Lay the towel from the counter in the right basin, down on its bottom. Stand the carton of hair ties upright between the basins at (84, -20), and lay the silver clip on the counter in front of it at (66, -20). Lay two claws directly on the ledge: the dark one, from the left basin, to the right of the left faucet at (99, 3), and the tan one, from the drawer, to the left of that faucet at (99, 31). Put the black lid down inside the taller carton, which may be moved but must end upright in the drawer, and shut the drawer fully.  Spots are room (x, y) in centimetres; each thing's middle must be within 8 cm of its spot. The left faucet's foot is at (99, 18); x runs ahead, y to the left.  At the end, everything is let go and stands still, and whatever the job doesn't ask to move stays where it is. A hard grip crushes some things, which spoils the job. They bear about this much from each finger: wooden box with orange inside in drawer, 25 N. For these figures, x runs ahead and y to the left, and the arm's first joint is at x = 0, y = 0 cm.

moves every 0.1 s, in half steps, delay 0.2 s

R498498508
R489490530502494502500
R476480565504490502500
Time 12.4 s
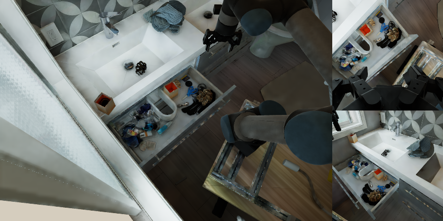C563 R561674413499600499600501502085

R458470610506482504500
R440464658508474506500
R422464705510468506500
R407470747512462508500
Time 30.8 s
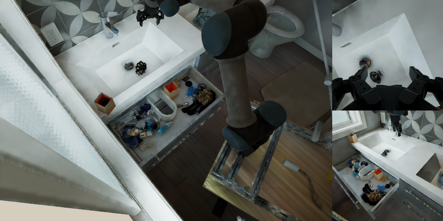C563 R476713488484598512595512529085

R381518323484534497500
R383518313484536495500
R382520291484540495500
R382520273484542493500
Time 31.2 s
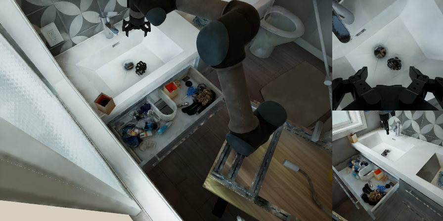C563 R461715467486599508598513513085

R389520266486544491500
R399520264486544491500
R411518268488542490500
R422518275490540490500
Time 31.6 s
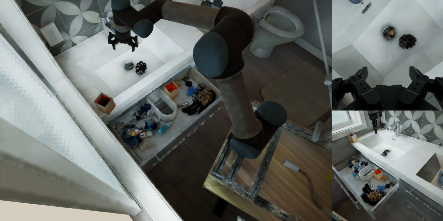C563 R447716440490599504599511494085

R434518283490538490500
R446516294492536490500
R455516308494534490500
R465514323496530490500
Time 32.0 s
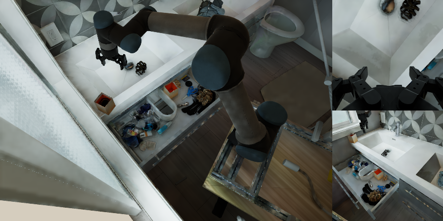C563 R438717414494600501597507478085

R472514339496528492500
R477512357498524492500
R483512375498522494500
R488512395498518494500
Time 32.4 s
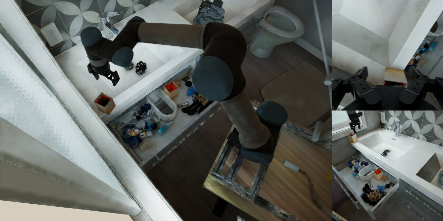C563 R434718395497600500594503467085

R491510418498514494500
R494510440500510496500
R495508462500506496500
R497508478
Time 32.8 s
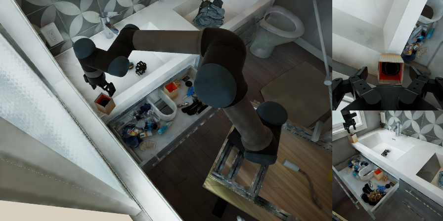C563 R433719382499600499591501459085

R496508488
R498508494
R498508496
R498506496
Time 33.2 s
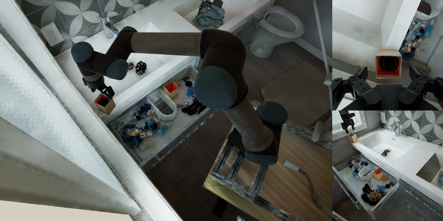C563 R432719379499600500590500457085

R498504498
hold
hold
hold
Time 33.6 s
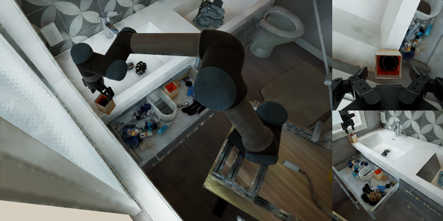C563 R432720379500600500590500457085

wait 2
R502512500
R502524500500502500500
R500534500
R502544498500504500500
R502540498
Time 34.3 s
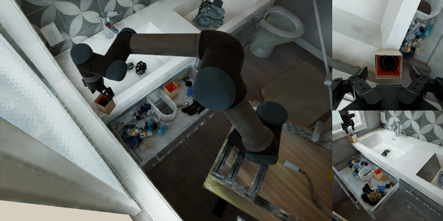C563 R432721379500600500590500457085

R502544498
R502546498500504500500
R502550498
R502548498
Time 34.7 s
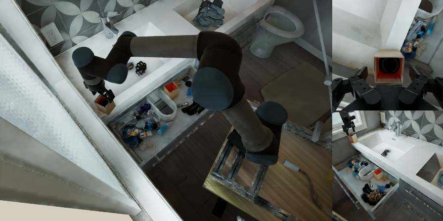C563 R432725379500600500590500456085

R502542498
R502536498
R502524498500502500465
R502512498500502500465
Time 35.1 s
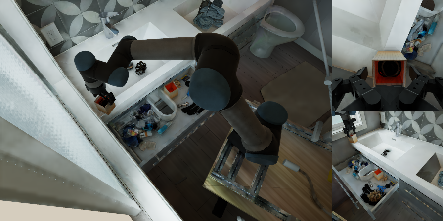C563 R432730379500600500589500455085

R502506498500502500465
R502502498
R502502498500500500473
R502500498500500500488
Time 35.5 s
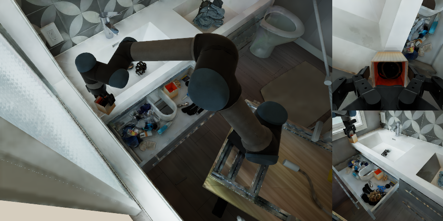C563 R432732379500600500589500454062

R508474506500500500489
R511448516500500500489
R519430531
R524416545
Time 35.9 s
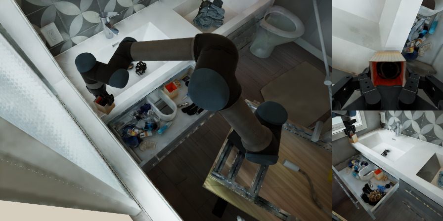C563 R432731379500600500589500454062

R521430539
R515448531
R509464518
R504476512
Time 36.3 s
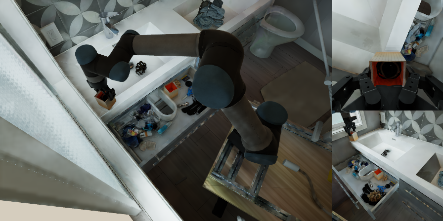C563 R435724383500600500589499454062

R502482508
R500486504
R500492502
R500496500
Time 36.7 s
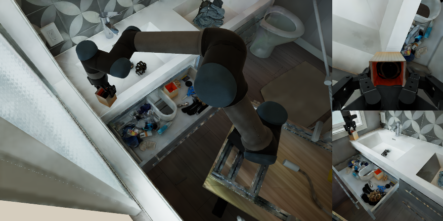C563 R435721384500600500589500454062

hold
hold
R500504498
R500504498
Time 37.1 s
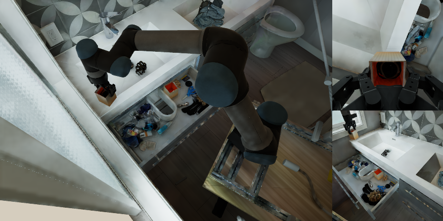C563 R435720384499600500589500454062

R500504498
R500506498
R500506498
R500504498
R500504498
R500504498
R500504498
R500504500
R500504500
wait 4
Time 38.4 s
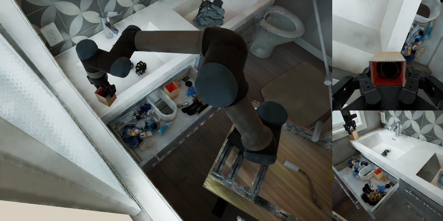C563 R435721384500600500589500454062

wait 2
R499498524
R501500588500506500490
R507504684500512500490
R527510797500518500490
R526510765500516500490
R526508705500512500490
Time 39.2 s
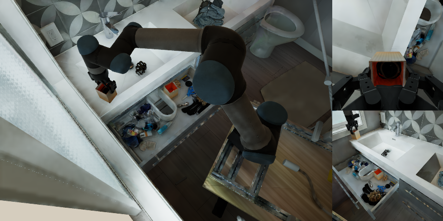C563 R435721397500600500588500452062

R554510766500516500490
R548508706500512500490
R594514814500518500490
R582512753500514500490
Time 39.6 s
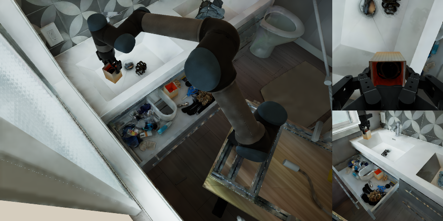C563 R439722428500600500584500446062

R569510695500512500490
R620514769500516500490
R600512710500514500490
R671518807498520500490
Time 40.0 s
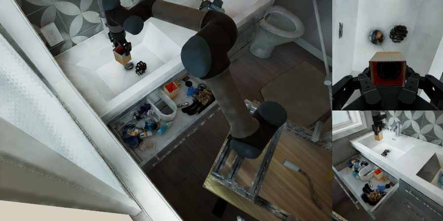C563 R448723457500600500581500442062

R643514744498516500490
R613512684500512500490
R669516731500516500490
R635514677500512500490
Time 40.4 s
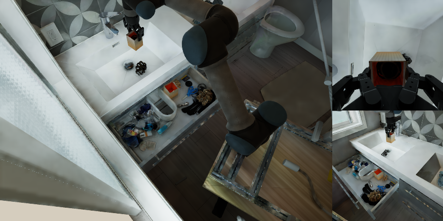C563 R465725488500600500577500436062

R703518736500516500490
R667516682500514500490
R708518706500516500490
R660514652500512500490
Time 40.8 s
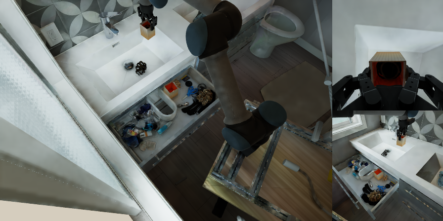C563 R480726508500600500574500432062

R674514651500512500490
R648512622500510500490
R611510588500508500490
R574508557
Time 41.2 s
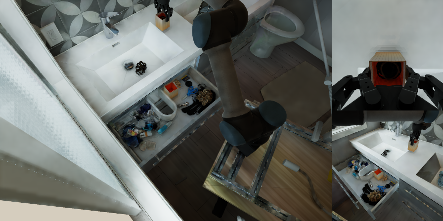C563 R504728531500600500569500428062

R541504532
R521502515
R512502508
R506502504
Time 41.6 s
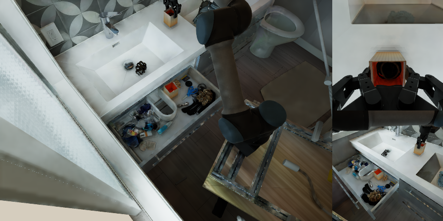C563 R512729537500600500568500427062

R504502502
hold
hold
hold
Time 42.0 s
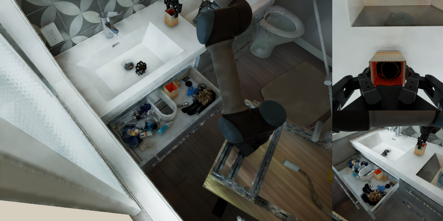C563 R513729538500600500568500426062

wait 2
R498504498
R498506498
R500508498
R500506498
R500508498
R498508500
R498508500
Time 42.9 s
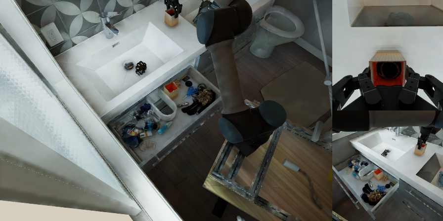C563 R513730538500600500568500426062

R498510500
R498508500
R500508500
R500508498
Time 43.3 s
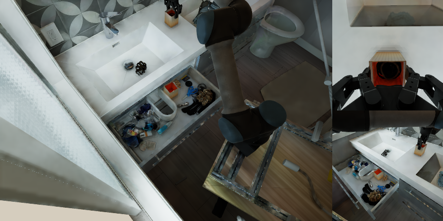C563 R513731538500600500568500426062

R500508498
R500510498
R500500500
hold
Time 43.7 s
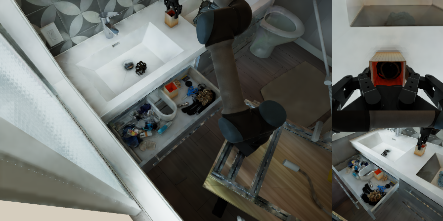C563 R513731538500600500568500426062

R500498498
hold
R500498500500500500524
R500498500500500500524
R500496500500500500524
R500496500500500500524
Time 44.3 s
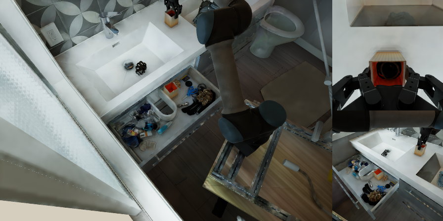C563 R513731538500600500568500426062

R500470500500500500521
R500444498500500500507
R494404488
R487370477
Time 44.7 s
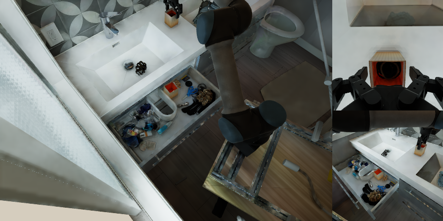C563 R513730538500600499568500426085

R479370467
R472378459
R475410465
R483438475
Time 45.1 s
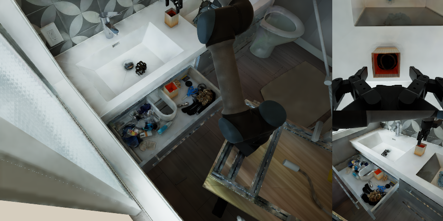C563 R512718535500600499568499426085

R489460484
R492474492
R494480496
R496486496
